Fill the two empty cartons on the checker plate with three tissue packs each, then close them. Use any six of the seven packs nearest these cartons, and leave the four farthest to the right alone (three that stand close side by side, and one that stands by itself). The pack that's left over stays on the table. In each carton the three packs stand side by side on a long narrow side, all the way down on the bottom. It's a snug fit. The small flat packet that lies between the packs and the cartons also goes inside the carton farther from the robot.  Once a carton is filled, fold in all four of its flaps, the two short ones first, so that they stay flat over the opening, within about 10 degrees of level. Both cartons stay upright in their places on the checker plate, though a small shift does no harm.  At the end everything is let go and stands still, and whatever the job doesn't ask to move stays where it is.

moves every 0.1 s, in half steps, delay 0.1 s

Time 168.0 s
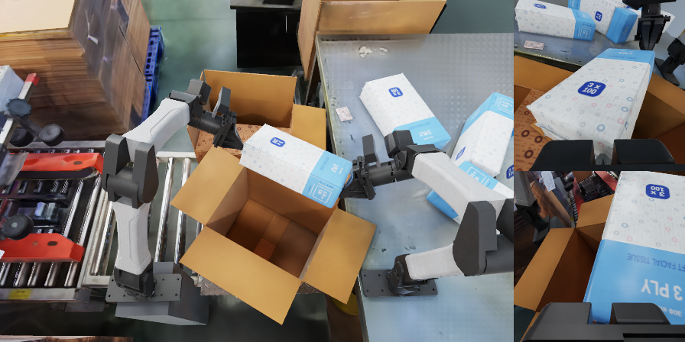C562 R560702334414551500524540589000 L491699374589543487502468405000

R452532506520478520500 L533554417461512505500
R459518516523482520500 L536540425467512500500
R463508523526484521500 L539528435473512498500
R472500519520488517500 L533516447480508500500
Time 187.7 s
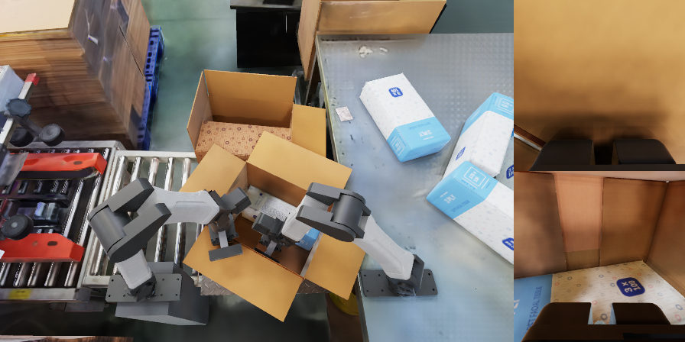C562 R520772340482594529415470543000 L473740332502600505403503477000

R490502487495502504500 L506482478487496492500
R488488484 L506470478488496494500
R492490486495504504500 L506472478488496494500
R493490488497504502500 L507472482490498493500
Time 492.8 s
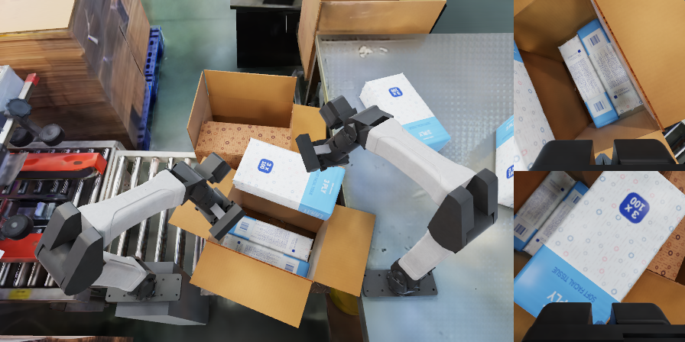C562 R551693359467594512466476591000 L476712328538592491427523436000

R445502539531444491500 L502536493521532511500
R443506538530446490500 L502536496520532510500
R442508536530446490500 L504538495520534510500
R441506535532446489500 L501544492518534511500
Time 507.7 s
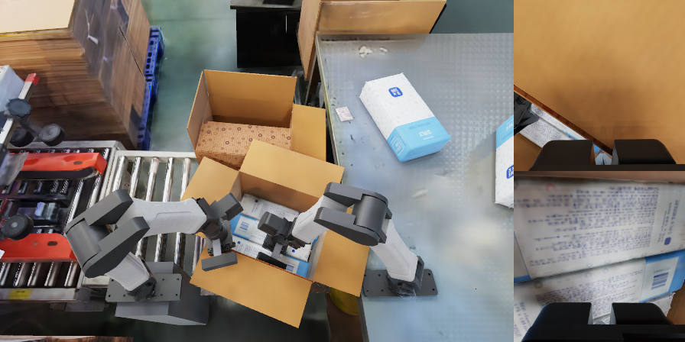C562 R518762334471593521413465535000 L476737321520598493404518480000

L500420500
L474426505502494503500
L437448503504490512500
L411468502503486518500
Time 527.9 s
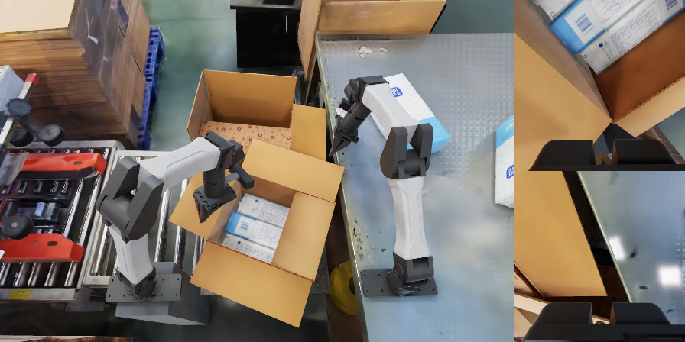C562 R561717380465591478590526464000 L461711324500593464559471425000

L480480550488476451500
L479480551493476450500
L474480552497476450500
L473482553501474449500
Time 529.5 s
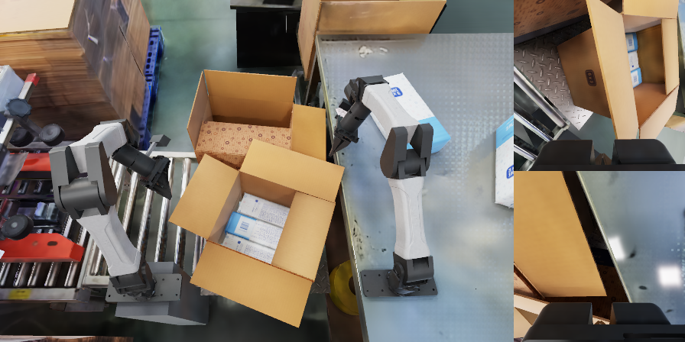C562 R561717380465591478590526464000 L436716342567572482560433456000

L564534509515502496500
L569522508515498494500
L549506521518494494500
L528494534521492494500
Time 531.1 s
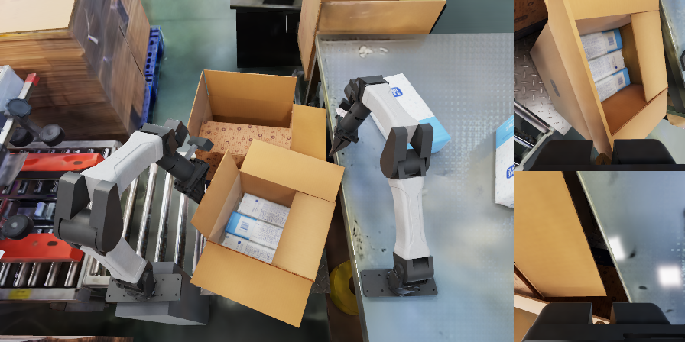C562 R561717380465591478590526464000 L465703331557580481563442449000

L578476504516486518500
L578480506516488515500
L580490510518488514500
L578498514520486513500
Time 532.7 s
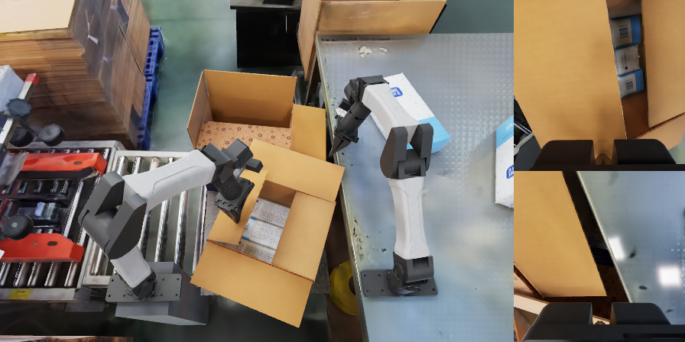C562 R561717380465591478590526464000 L488711322532593486580465451000

L532496526511498494500
L531492527512498493500
L528490527511498492500
L528488527511498492500
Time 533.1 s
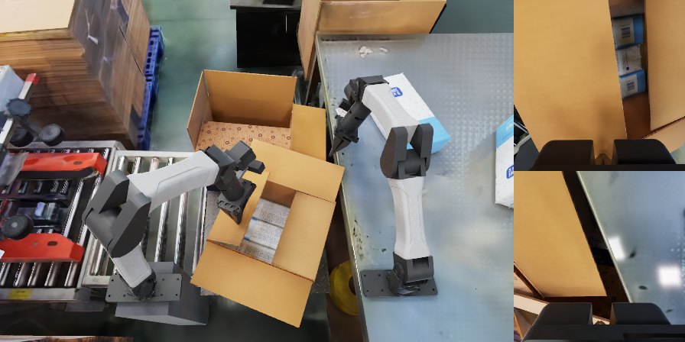C562 R561717380465591478590526464000 L489712322531594486581466452000

L527488525511498492500
L524490522510500493500
L515496514506500495500
L506500505
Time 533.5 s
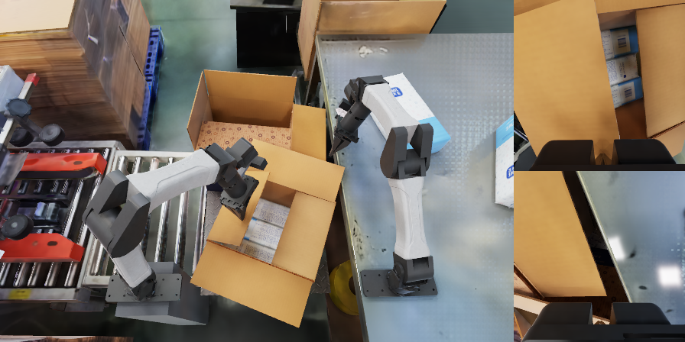C562 R561717380465591478590526464000 L492711324534593490580465450000

hold
hold
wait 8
L508528494499498508500
L520556490500498513500
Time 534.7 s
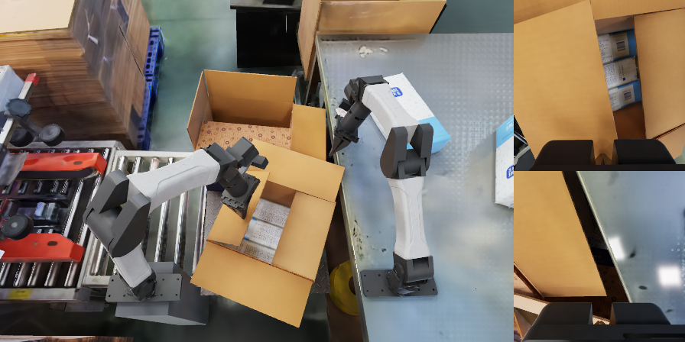C562 R561717380465591478590526464000 L492711325535593491580466450000

L523566490499498516500
L518572497501496514500
L511574504504492512500
L506552508505494506500
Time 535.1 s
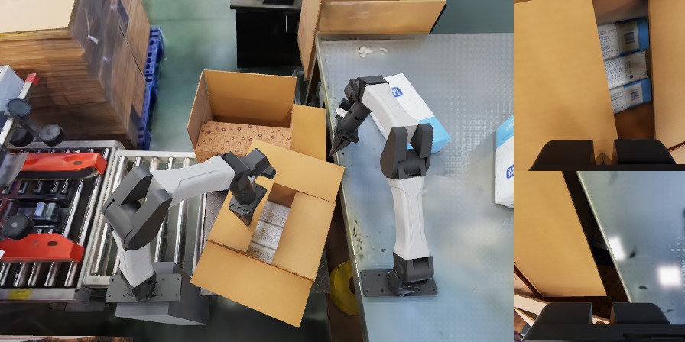C562 R561717380465591478590526464000 L496721323527596489582471450000

L501534504505496504500
L504486509502494499500
L508450511499492496500
L516436485504500502500
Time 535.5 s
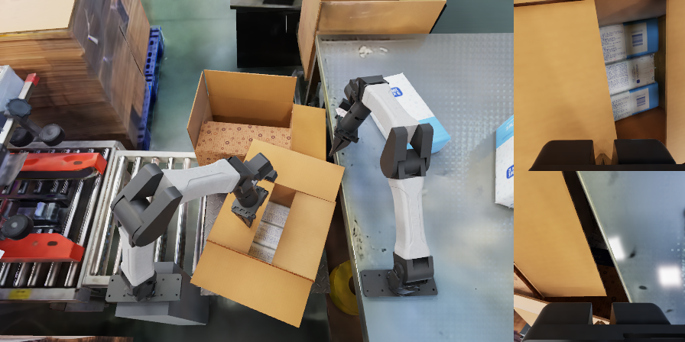C562 R561717380465591478590526464000 L497725324525596491584474452000

L520430457508510511500
L509444446506512515500
L498456428509518521500
L490464430514518525500
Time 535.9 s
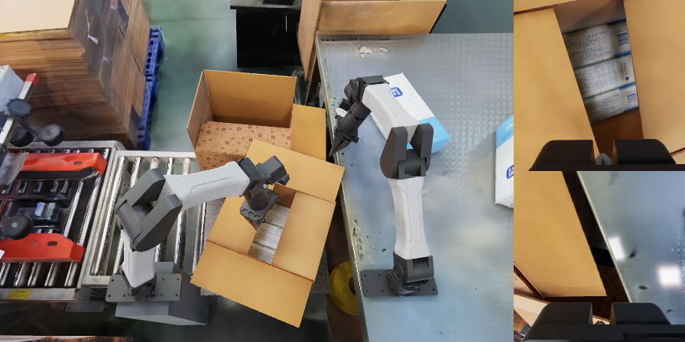C562 R561717380465591478590526464000 L503720316520598492580479444000

L486470428522522529500
L488472424526526528500
L484476429529526525500
L478480439531526524500
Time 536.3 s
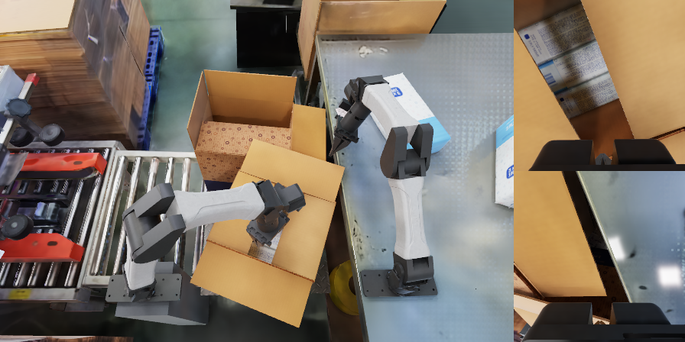C562 R561717380465591478590526464000 L504719302505600500571497430000

L476482448533524523500
L475484451533524520500
L474486452533526520500
L473490455534526519500
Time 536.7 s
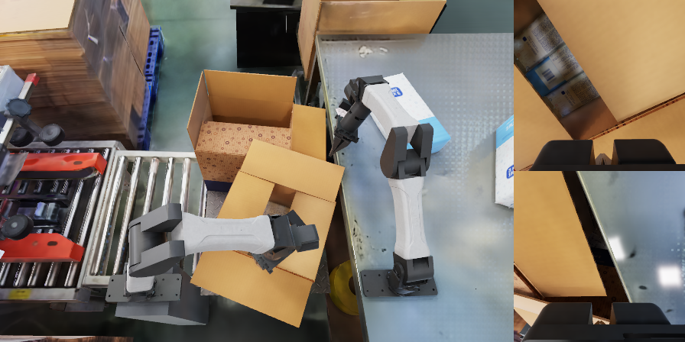C562 R561717380465591478590526464000 L503719292498599514559513420000

L470494457534526519500
L468498461536526521500
L465504464537526519500
L465508467537526519500
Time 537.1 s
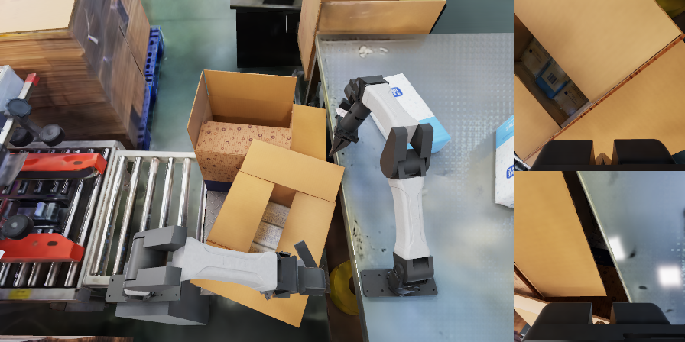C562 R561717380465591478590526464000 L501720281496594533541531414000

L464508469538528517500
L459510473539528515500
L457512477539528515500
L454514479540528517500
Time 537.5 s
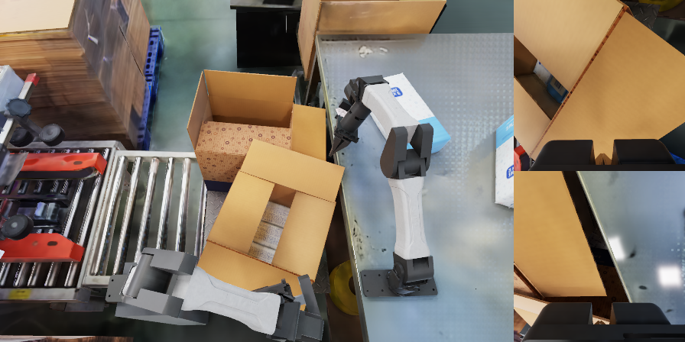C562 R561717380465591478590526464000 L500721273500588547526545415000

L455514484541530514500
L456512485541530511500
L456508488540530510500
L460506487540530507500
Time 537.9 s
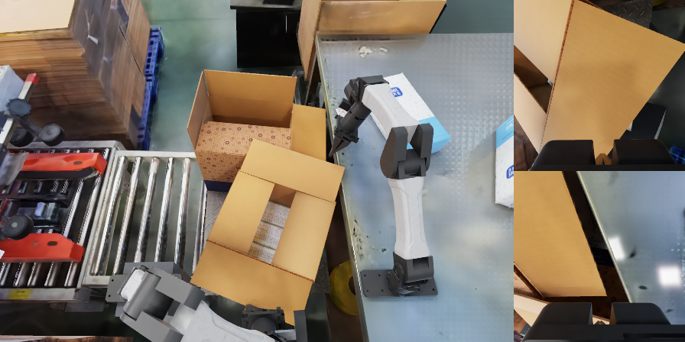C562 R561717380465591478590526464000 L495725266507579561509561421000

L468502501530520507500
L471500505529518505500
L475498507525518503500
L472498506526518505500
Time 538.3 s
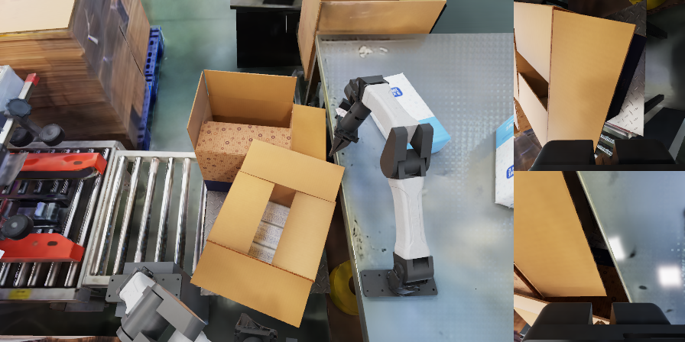C562 R561717380465591478590526464000 L493726261517570569499570429000

L474498505522514506500
L476498505519512506500
L477498510519512506500
L476498508521514504500
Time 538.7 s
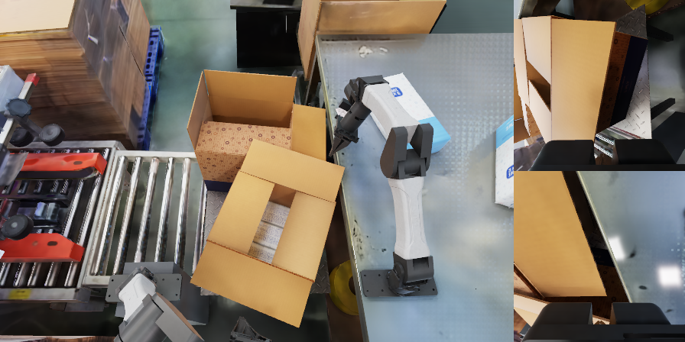C562 R561717380465591478590526464000 L491727259525564573493576435000

L475498507521516504500
L476498505521514504500
L481496512516508505500
L485496516512502506500
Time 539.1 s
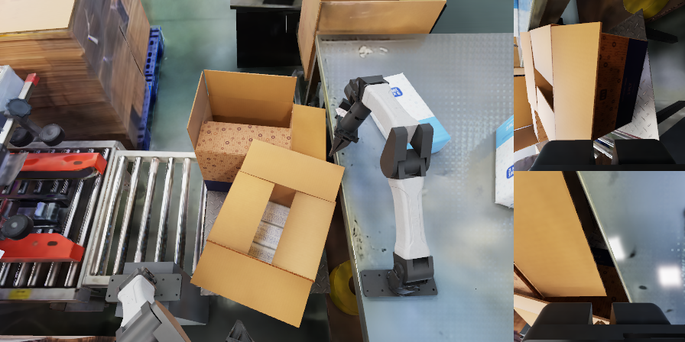C562 R561717380465591478590526464000 L489728257531560574489580441000

L487494520509500506500
L487492520509500506500
L486494521509500506500
L484494519508498507500
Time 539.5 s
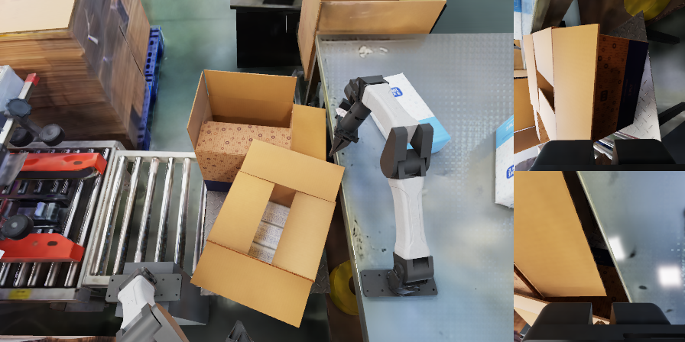C562 R561717380465591478590526464000 L489728257532558575489581442000

L486494518508498507500
L491494512504498505500
L495496506
hold
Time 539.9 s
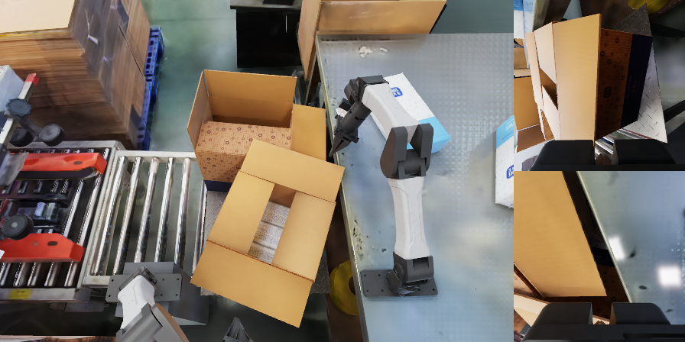C562 R561717380465591478590526464000 L488727259530557577487582444000

hold
hold
hold
L494528509
L487554520
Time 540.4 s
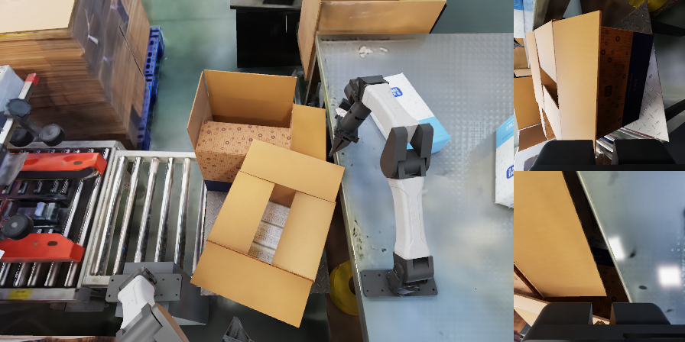C562 R561717380465591478590526464000 L487727259530556577486582445000

L489560518
L503566523495500494500
L513568528491500492500
R499530506497498500500 L525552539491502492500
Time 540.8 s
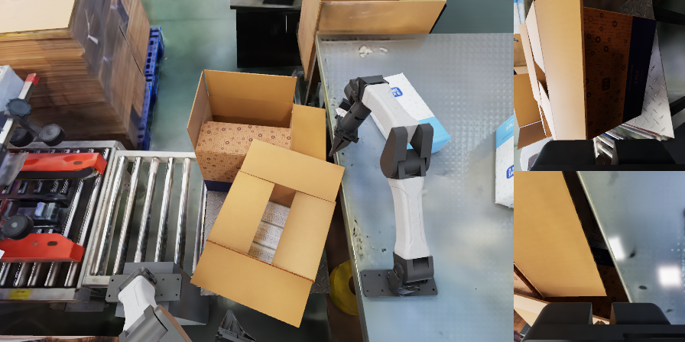C562 R561717380465591478590526464000 L482735265527555579485583447000

R498560511494496499500 L535534543492504493500
R498562511493496500500 L539518525493506490500
R494570492489494498500 L547502519492506489500
R487574467483492498500 L550488517492506486500
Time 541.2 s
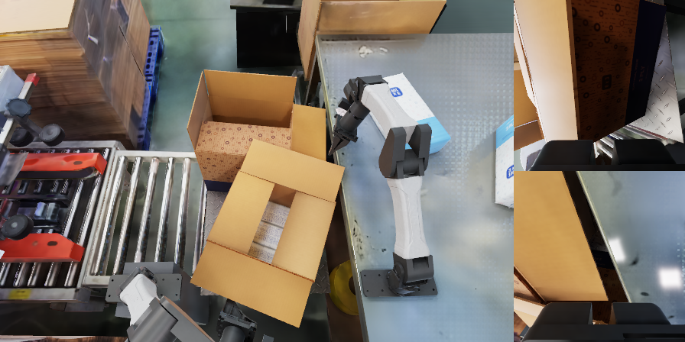C562 R561718382465591479590526465000 L482739273525555580483583447000

R482558453483494498500 L546486511490506487500
R477538450489494498500 L540486503493506488500
R478518471497494500500 L534468499497506490500
R482498493504496502500 L534446502500506490500
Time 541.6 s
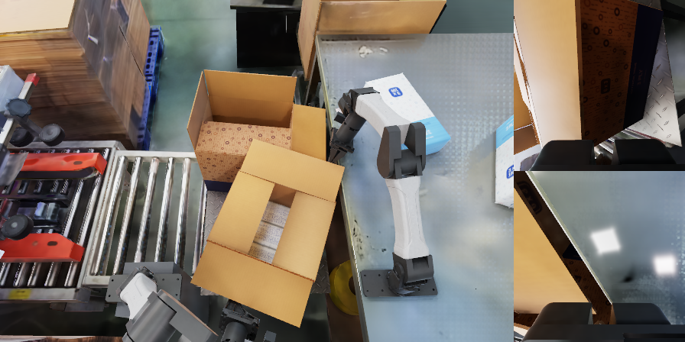C562 R561726376467590471591522464000 L484739274526558577484581444000

R480482483 L533426500502504489500
R479474476 L531412501502506489500
R477454470 L533400507504506489500
R476438465496498501500 L533394510507506490500
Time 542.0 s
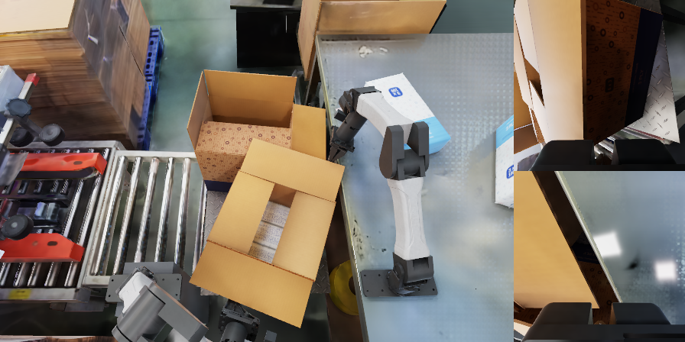C562 R560724376467591474591524465000 L484733274526560576485580442000

R473430455493498500500 L536392518508506491500
R475430447488500501500 L535394523507506492500
R474434437487500500500 L531400531502504493500
R474440429486502498500 L527402539498502494500
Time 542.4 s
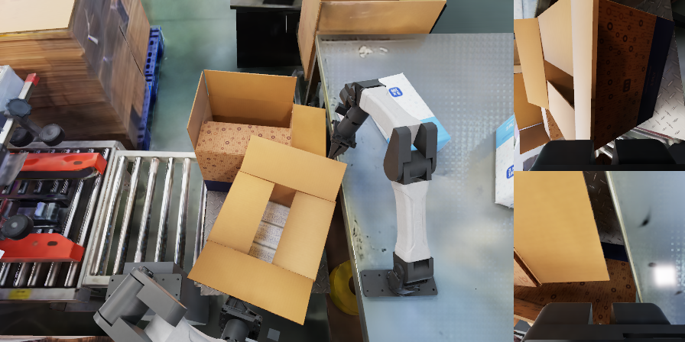C562 R558713373467592477591525468000 L486721276528559576486581443000

R470442415489502496500 L522410549492500496500
R468444404492504493500 L517418555488500497500
R468456401496504491500 L510430563483498498500
R468476409497504490500 L504444562477498500500
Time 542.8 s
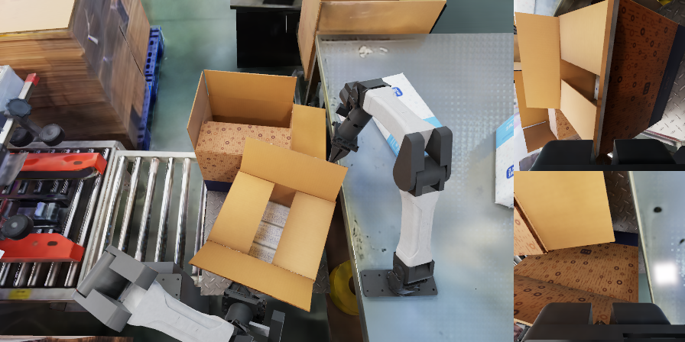C562 R554702361468592477591524467000 L489709284528561574492579439000

R475492431500504490500 L501460552476500501500
R485504466502506493500 L502480529480504503500
R487510477505506494500 L507492522480506500500
R487514480505506494500 L510498520479504499500
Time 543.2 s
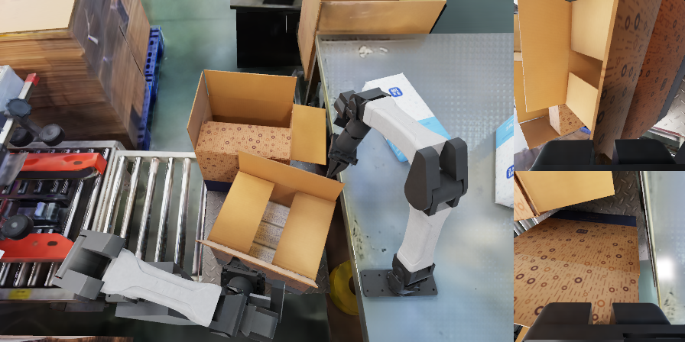C562 R551698348471593477592521467000 L487701293524566571494574433000

R485514474502504493500 L512496526479502496500
R485512476504502495500 L516492521481502492500
R487512482 L518492514483504490500
R489512486 L517494510483504490500
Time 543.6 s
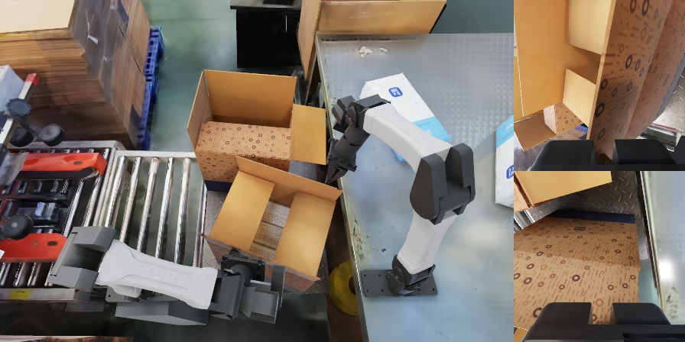C562 R549699343472594479592520466000 L486701298520571567495569428000

R489510488502502496500 L517494510486504491500
R490510487 L517492510486504491500
R489510486 L518492511487504490500
R492510489502502496500 L519490508487504490500
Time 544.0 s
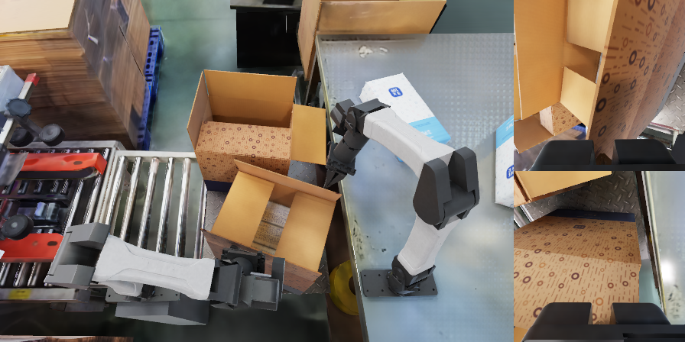C562 R549699341473594480592519466000 L486701301519574564495566425000

R492510493 L521490501490504487500
R493508498 L522490496490506487500
R494508499 L522490493492506486500
R496510501 L522492493492506486500
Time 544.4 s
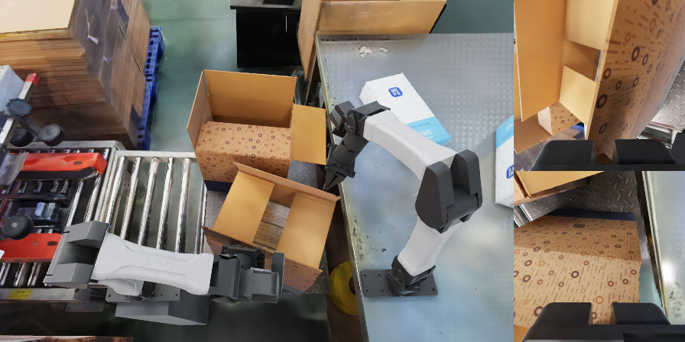C562 R548699340473594481592519465000 L486701302518575563495565424000

R496510501 L522492496493504488500
R497508500 L519494496494504489500
R497508500 L513496498495502494500
R500506500 L509496498
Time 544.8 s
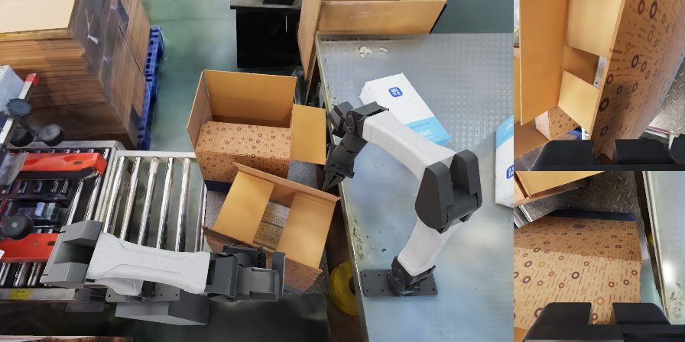C562 R548699340474595481592518465000 L488700301523576561497563423000

R500506500 L504496499
R500504500
hold
hold
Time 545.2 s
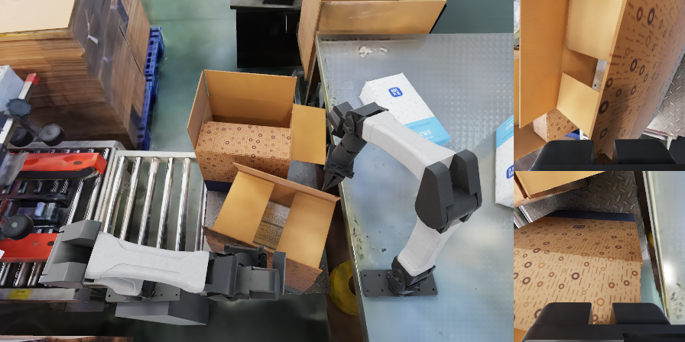C562 R548700340474595482592518465000 L488700301524576560497562422000

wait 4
R493514475500500497500 L500502530492494499500
R485526451504502495500 L499506558482488496500
R483528438505502494500 L500508573478486497500
R479526443512504496500 L504518572474488495500
R479530459519506498500 L511528564471490495500
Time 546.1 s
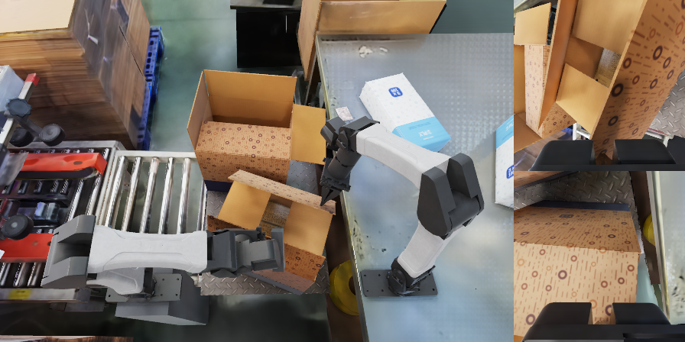C562 R546706329480596478593512467000 L487701313519581555508554417000

R481534469519506498500 L513536553472492496500
R482546476519506498500 L510552553472490499500
R482556486519508498500 L507570550468490501500
R484552495518508501500 L504570542471490502500
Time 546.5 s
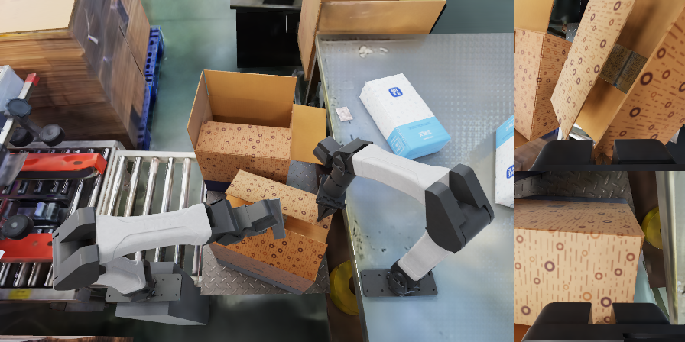C562 R544715321483597483594510467000 L486705323517588545519542411000

R485550504517508502500 L501578537471488502500
R486548511518506504500 L500582530470488500500
R486542515517504502500 L501578524473488501500
R488526517512504503500 L496582521473488501500
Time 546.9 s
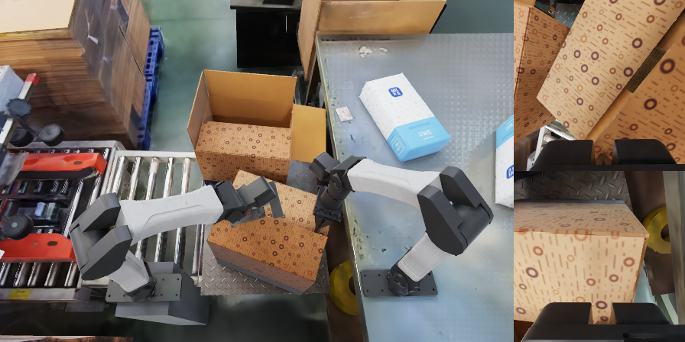C562 R544723318485598487593510465000 L485713330513592536527532409000

R489514516510502503500 L494586515473486501500
R492488503510506500500 L498566507480492500500
R497460492509508498500 L500546500488496501500
R497460492509506498500 L505526494493500500500
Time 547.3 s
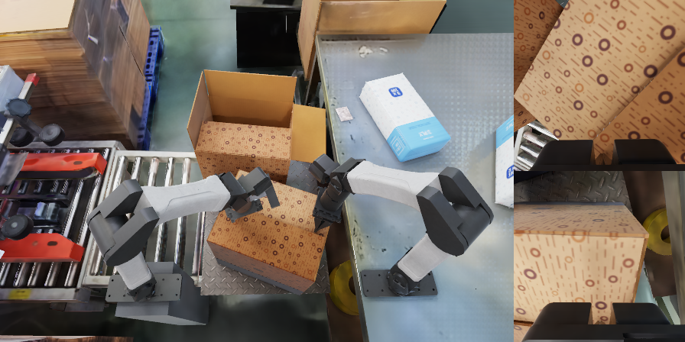C562 R544723318486598489593509464000 L483722333510596527533522408000

R480438510507496510522 L514492499
R463426531505486516522 L520464503497500502500
R450426550507476522540 L490452507494500505500
R445438557508470527522 L450458500490500510500
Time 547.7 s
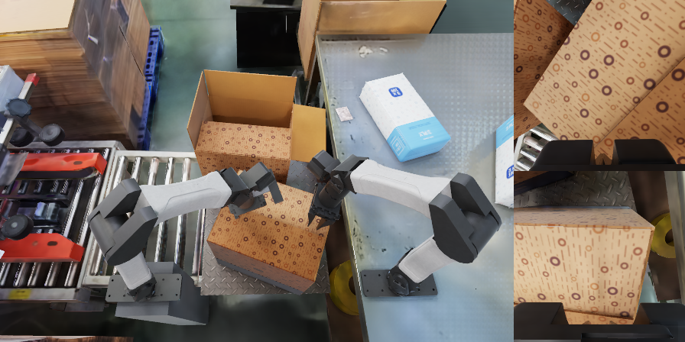C562 R540716321482598495593516467029 L487718336515595529534522409000

R459464539501470522513 L417474490485500516500
R468478534499470518517 L405478504489500516500
R467478543501468522518 L409482516496502511500
R463472548504470525510 L416492521498504507500
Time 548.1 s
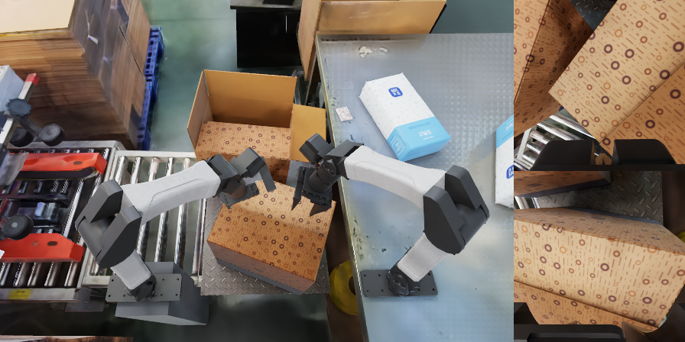C562 R532710329472596497594526480061 L480711340514595529537522410000

R463472551507470525507 L433496534502504506500
R464476552509468526509 L455496547508504504500
R464478555511468527505 L475496557513504500500
R465480559513468528500 L489486571519502496500
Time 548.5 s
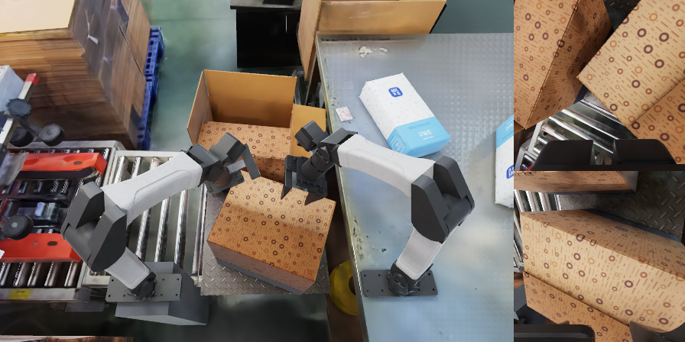C562 R526708337463593496593537494075 L470707349513593533539526412000

R463480563515470529500 L497476585525500493500
R461480565516470528500 L502472592527498492500
R462482566519470528500 L501470597528496494500
R465484567519470528500 L495476596528496497500
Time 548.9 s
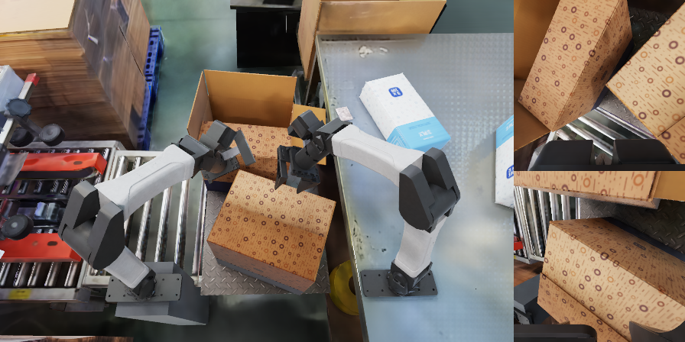C562 R521707346455589497589546508074 L469701361518587545542535416000

R468486567521470527500 L493486593524494499500
R469488569521470527500 L484490592524494502500
R472488569523470527500 L480488593524492502500
R474488568523470527500 L477486593525490503500
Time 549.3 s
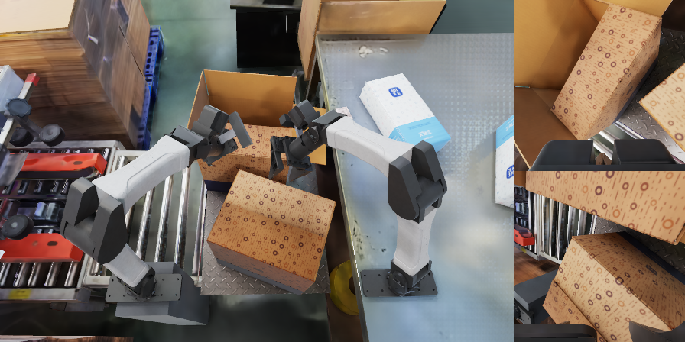C562 R518707354447585498583552520074 L468696373521581556546542422000

R475490569523470527500 L473482593526488505500
R476490571525472526500 L471482595526488505500
R476492568525472526500 L469484591525488506500
R481494567527472525500 L463486591525486506500
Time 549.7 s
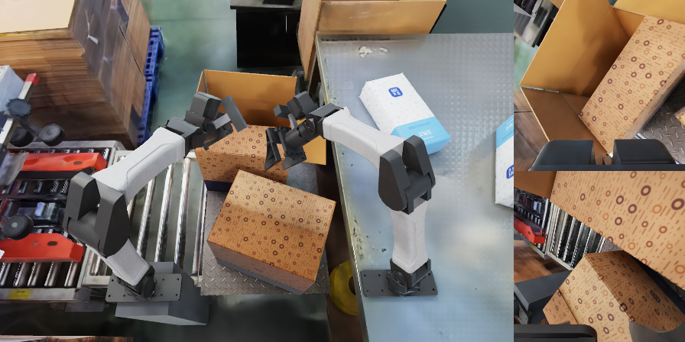C562 R514707363440580500575557535074 L465691386519572567551551431000

R480494570527472525500 L459488591523486507500
R482496569527472525500 L459492589523486507500
R484496572529472525500 L462530576512486509500
R486498574532470526500 L466566561501488512500
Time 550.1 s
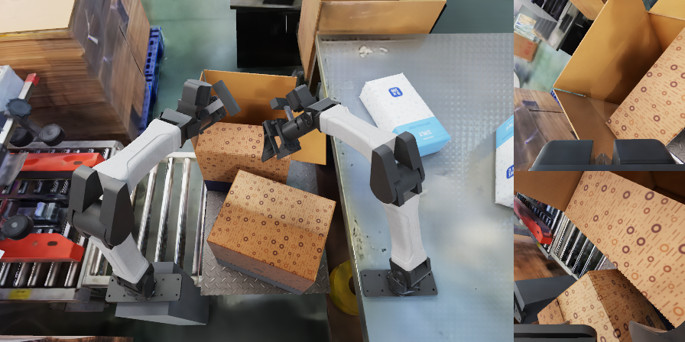C562 R511708373432573501564559550074 L459685400515561578555560442000

R488498564530474523500 L473582543494492512500
R488498567533474523500 L457588525486488515500
R489500571534472525500 L438580514485484516500
R490498563530476523500 L439566509488484517500
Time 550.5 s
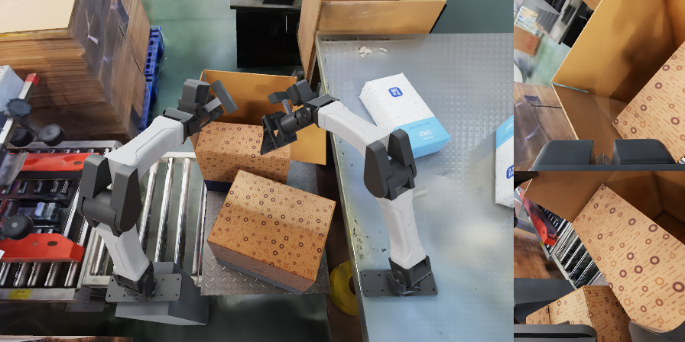C562 R510709380427568503554556562074 L455693404511564576555560442000

R494500565531476521500 L424554510490478517500
R497502562531476521500 L416546508493476520500
R496500561531476521500 L416544508493476520500
R497502562534476522500 L410560508489474521500
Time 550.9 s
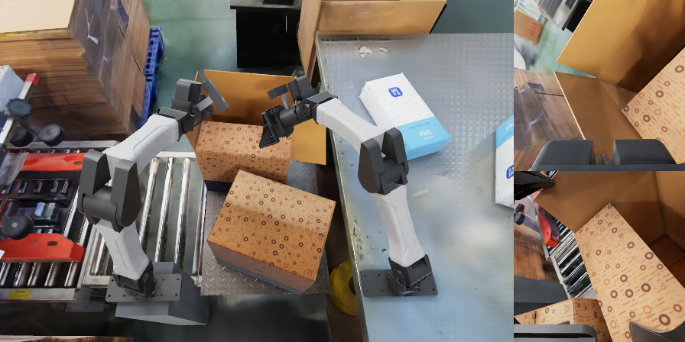C562 R508711388421561504544552574074 L446696406502565576557561446000

R500504563536476521500 L410578508486474521500
R500502560533478520500 L422582506484478519500
R503502560536478521500 L429592506483480518500
R505504559537476522500 L435596504482482516500
